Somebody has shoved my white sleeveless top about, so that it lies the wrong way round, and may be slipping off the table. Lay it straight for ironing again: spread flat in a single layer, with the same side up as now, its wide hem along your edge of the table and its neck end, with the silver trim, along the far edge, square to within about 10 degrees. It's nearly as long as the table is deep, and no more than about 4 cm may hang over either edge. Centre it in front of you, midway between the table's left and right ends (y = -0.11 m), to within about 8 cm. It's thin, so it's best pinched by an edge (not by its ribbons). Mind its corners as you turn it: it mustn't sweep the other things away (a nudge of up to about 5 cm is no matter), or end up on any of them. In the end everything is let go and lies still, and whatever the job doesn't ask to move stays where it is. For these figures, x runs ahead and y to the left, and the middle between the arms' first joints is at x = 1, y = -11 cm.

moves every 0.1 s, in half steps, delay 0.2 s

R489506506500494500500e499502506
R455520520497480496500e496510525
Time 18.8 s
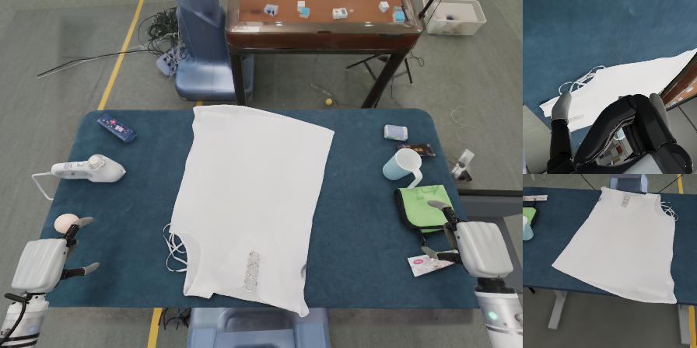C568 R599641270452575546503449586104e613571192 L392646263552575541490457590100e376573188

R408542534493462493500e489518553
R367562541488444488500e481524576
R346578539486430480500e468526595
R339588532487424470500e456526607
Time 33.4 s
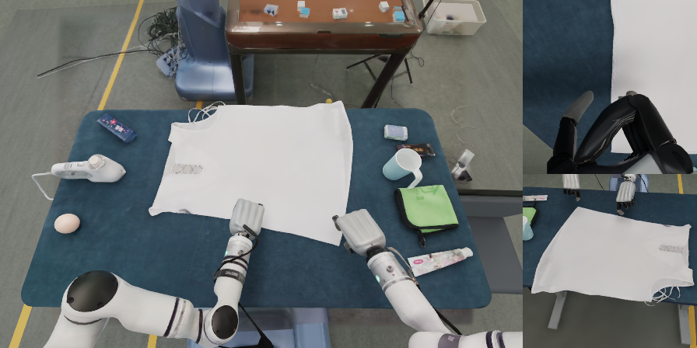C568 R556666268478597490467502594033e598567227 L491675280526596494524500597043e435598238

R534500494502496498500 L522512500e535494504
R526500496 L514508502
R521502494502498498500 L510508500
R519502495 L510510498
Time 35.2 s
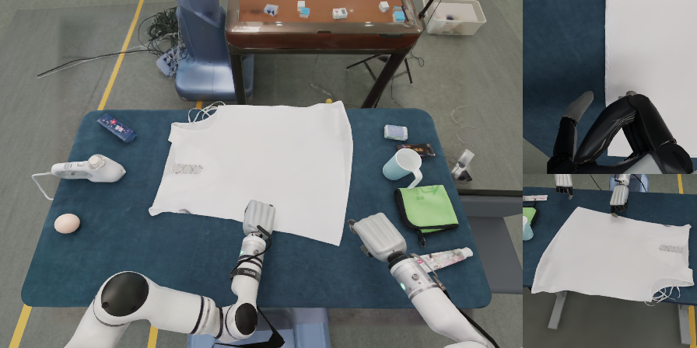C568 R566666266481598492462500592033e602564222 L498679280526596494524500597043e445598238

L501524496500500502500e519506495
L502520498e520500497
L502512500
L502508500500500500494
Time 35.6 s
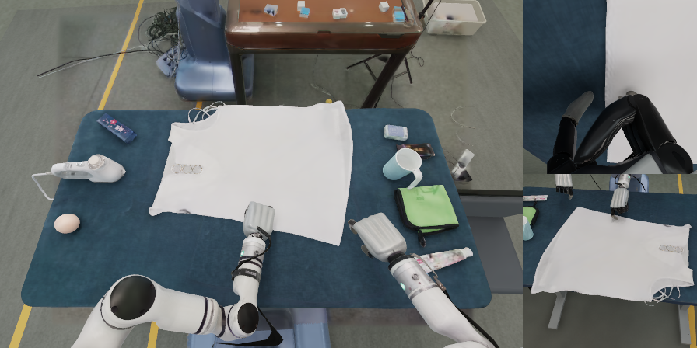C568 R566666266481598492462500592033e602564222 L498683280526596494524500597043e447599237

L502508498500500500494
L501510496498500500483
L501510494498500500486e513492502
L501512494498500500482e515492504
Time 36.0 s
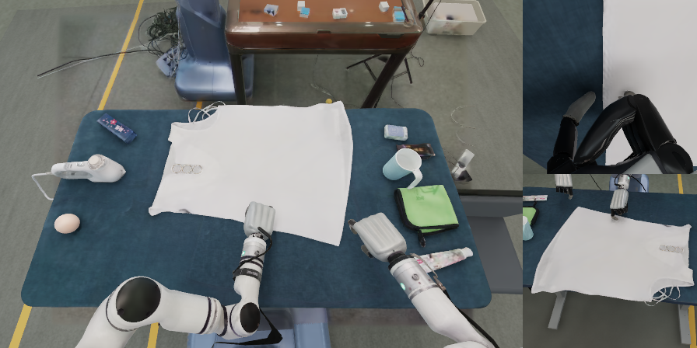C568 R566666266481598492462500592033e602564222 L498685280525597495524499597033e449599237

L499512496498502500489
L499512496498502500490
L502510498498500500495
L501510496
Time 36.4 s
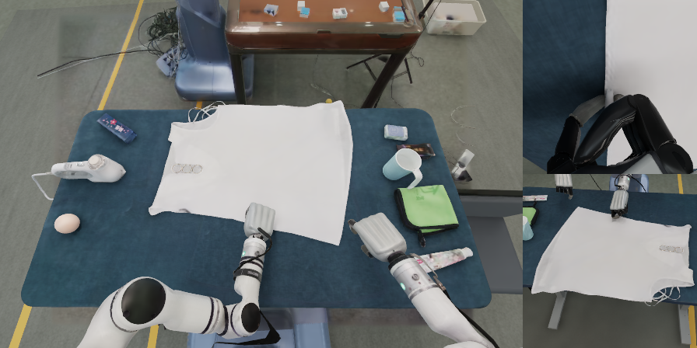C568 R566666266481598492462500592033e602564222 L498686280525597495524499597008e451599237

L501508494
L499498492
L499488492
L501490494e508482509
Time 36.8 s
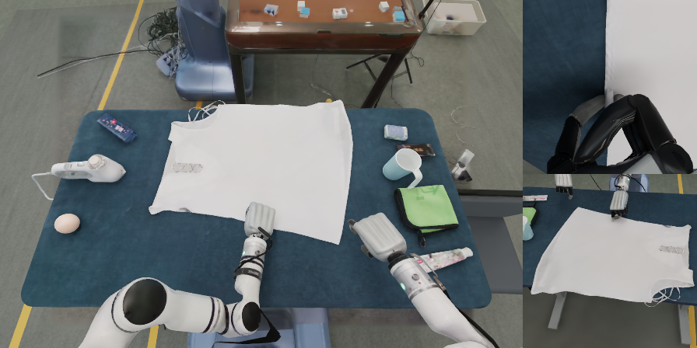C568 R566666266481598492462500592034e602564222 L498686280525597495523499597008e451599237

L502494500e509486507
hold
hold
hold
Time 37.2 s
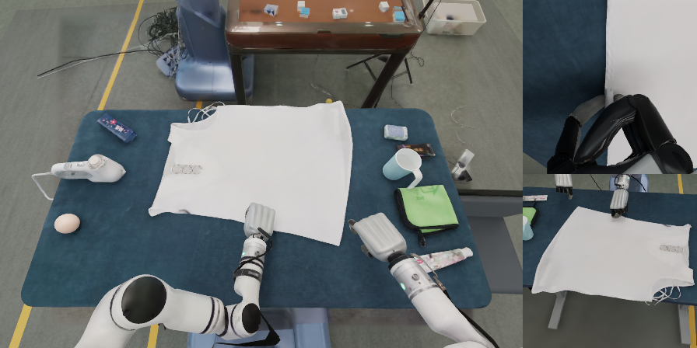C568 R566666266481598492462500592034e602564222 L498685279525597494523500597008e451596238

L485498505500510500496
L469496507500518500496
L445494511498526502496
L433494514497530505496
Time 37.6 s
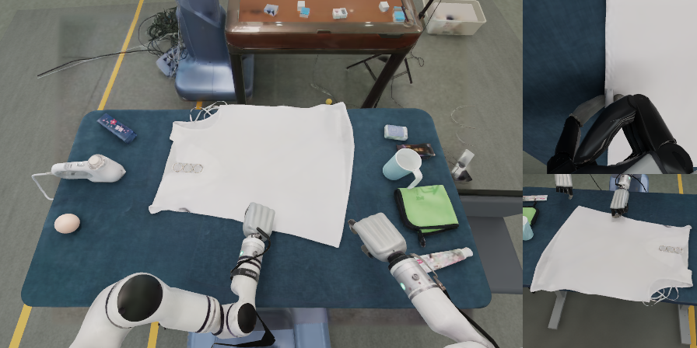C568 R566666266481598492462500592034e602564222 L496685280525596492530500596008e447594240

L424496517495530507496
L424496517493528509496
L424496517492528512496
L424496517492528512496
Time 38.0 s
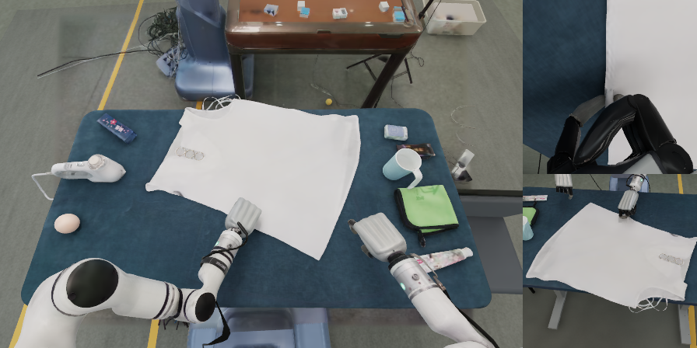C568 R566666266481598492462500592034e602564222 L485684282521597485547504588008e435586244

L426496517490530514496
L426498517491530518496
L430496518493530517496
L436498515493530517496
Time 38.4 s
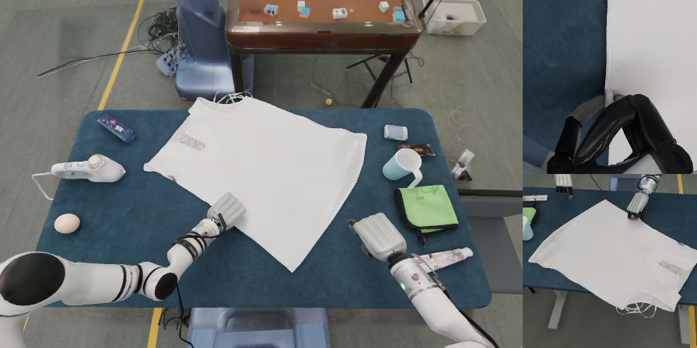C568 R566666266481598492462500592034e602564222 L471683284509596475563514576008e423576245

L438498515495530519496
L442496516495530519496
L446498515497530519496
L445498520500532522496
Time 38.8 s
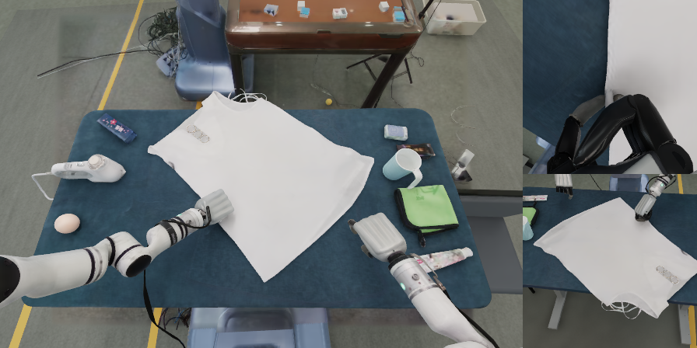C568 R566666266481598492462500592034e602564222 L460683286493595469576525560008e416570243

L450498519500532522496
L455496520501536520496
L463496519503536518496
L468498514501536518496
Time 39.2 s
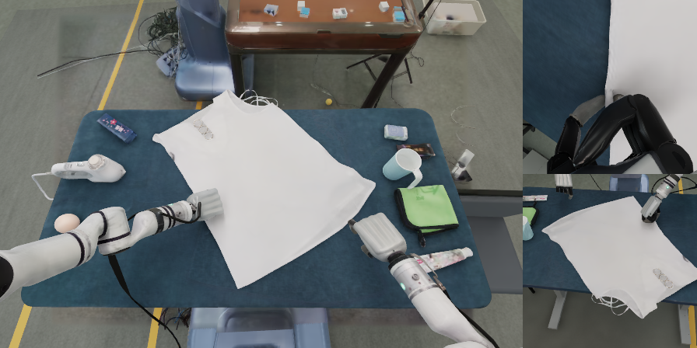C568 R566666266481598492462500592034e602564222 L450683289476592469582537544008e418567244

L471498511501534516496
L472498513501534516496
L471500511501532516496
L471500511503534516496
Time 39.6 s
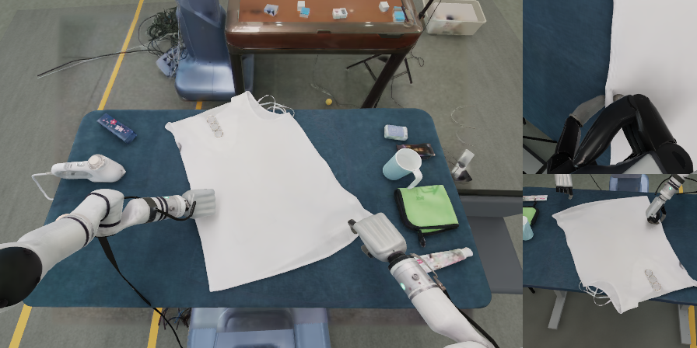C568 R566666266481598492462500592034e602564222 L442682292457588478585547522008e425566246

L471500509502534514496
L473500509502530512496
L483502505501520508496
L486502502501516506496
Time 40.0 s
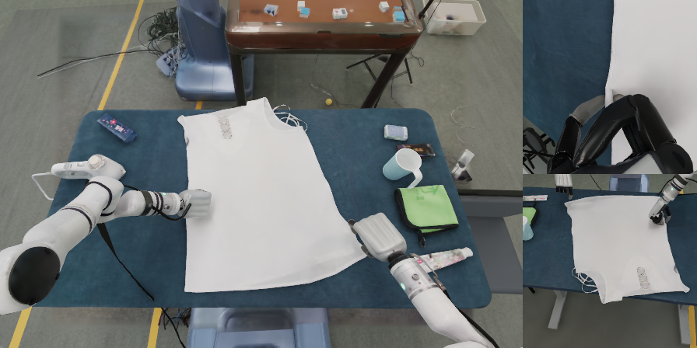C568 R566666266481598492462500592034e602564222 L437681294446584489584555506008e428568247

L486502502501516506496
L485502505501516506496
L485502505501516504496
L484502503501516504496
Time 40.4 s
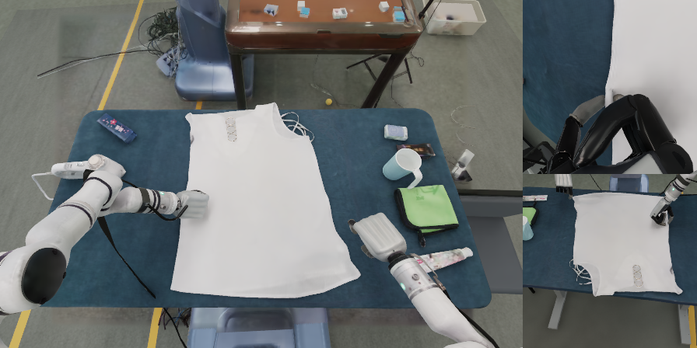C568 R566666266481598492462500592034e602564222 L434681295441581497581558496008e428570247

L484502503501516504496
L490502502501512504496
L496504499
L498504498
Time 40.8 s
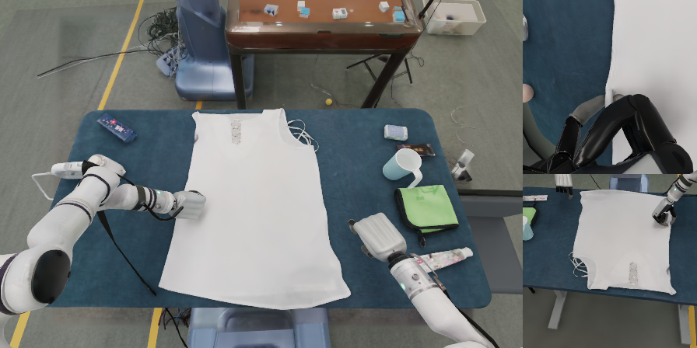C568 R566666266481598492462500592034e602564222 L432681296440580503579560489008e428573246

hold
hold
hold
hold
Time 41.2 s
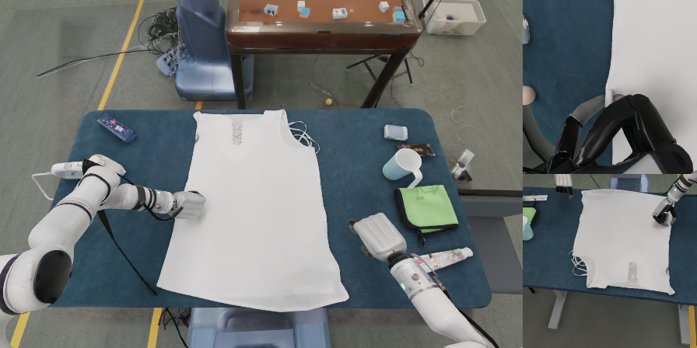C568 R566666266481598492462500592034e602564222 L431681296439579504578561488008e428573246

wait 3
L500500500500500500514
L500502500500500500513
L500494500500500500526
L502486500502498500520
L490466502502498500517
L480452503500498498510
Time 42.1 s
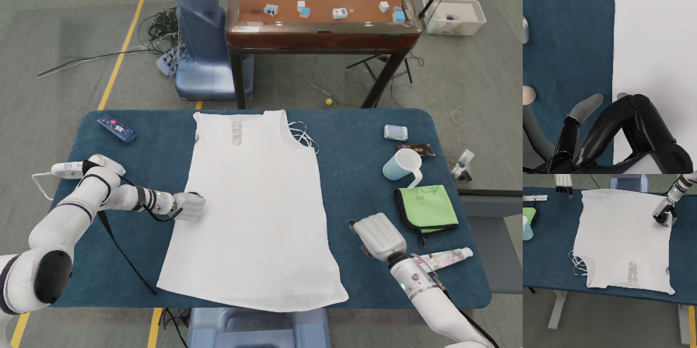C568 R566666266481598492462500592034e602564222 L431681295439579504578561487023e427572246

L472444505500500498512
L472446503500500500509
L472446501502500500512
L472446503502500500509
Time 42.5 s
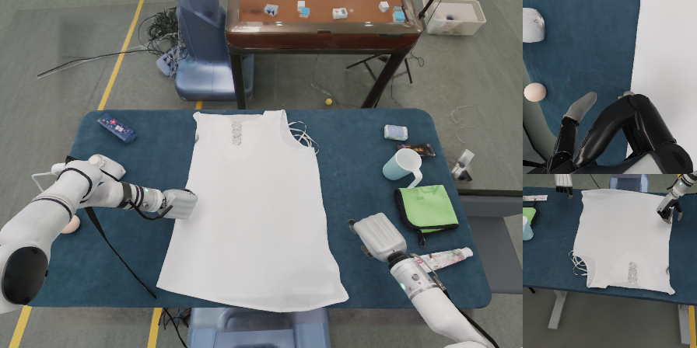C568 R566666266481598492462500592034e602564222 L427673295439579504578561487036e426565246

L484466501500498500506
L496486503
L504498499
hold
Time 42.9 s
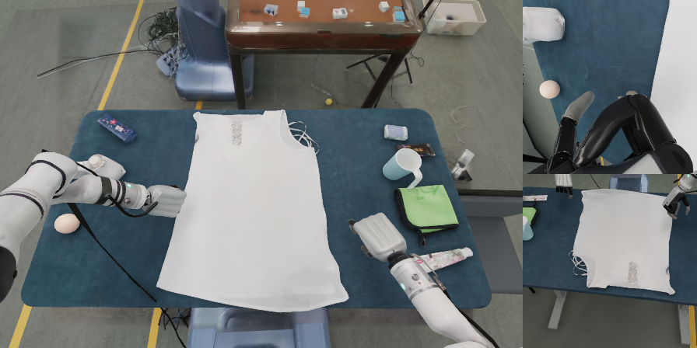C568 R566666266481598492462500592034e602564222 L422665295439579505578561488042e424559246

hold
hold
hold
hold
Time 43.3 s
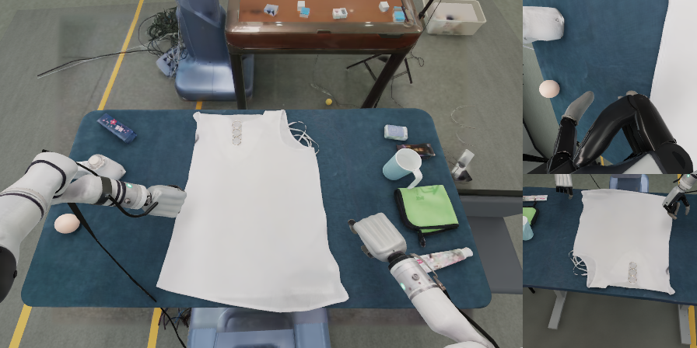C568 R566666266481598492462500592034e602564222 L422665295439579504578561488042e424559246

hold
hold
hold
hold
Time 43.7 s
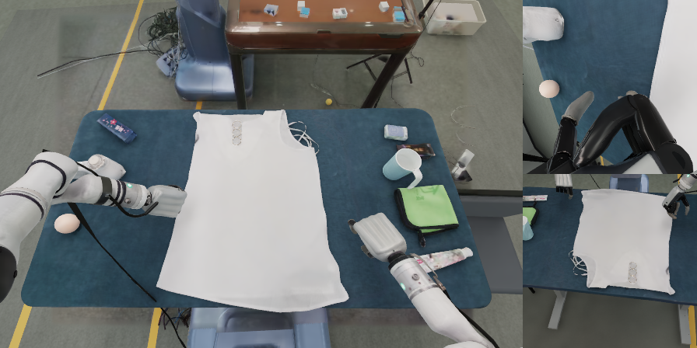C568 R566666266481598492462500592034e602564222 L422665295439579504578561488042e424559246

hold
hold
hold
hold
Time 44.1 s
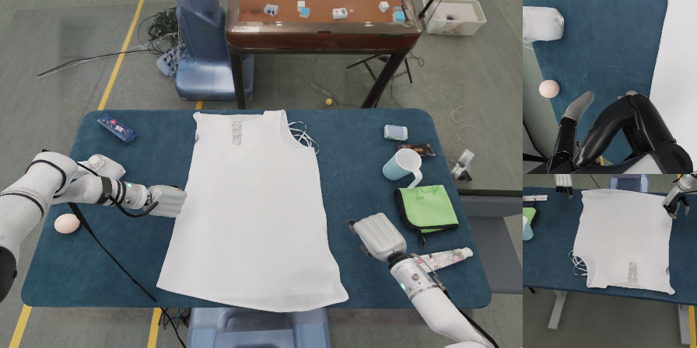C568 R566666266481598492462500592034e602564222 L422665295439579504578561488043e424559246

done
